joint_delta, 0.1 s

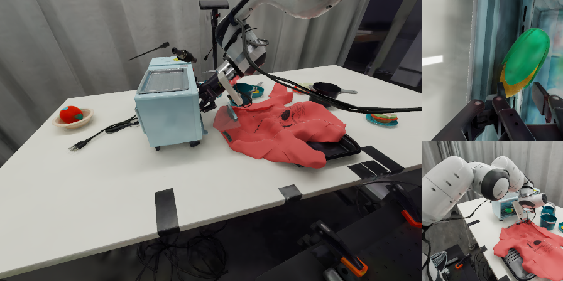R joints -3 56 11 -76 58 121 -30, 729 241 79, 3 83 -56, 5 56 83, 38. Camera 138 385 399, 73 -28 -62, -39 -92 -4

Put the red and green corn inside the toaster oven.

R484480493487492482498501
